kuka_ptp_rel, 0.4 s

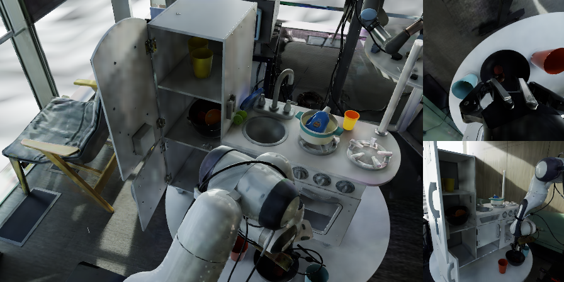R joints -18 37 -2 -132 2 170 -1, 466 -179 -339, -3 -2 -100, 37 93 -3, 48. Camera -215 -183 853, 68 26 -69, 36 -93 0

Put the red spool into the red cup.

PTP_REL {A1 0.07, A2 -0.05, A3 -0.05, A4 0.06, A5 0.18, A6 -0.09, A7 -0.16}
GRIP(47.3)
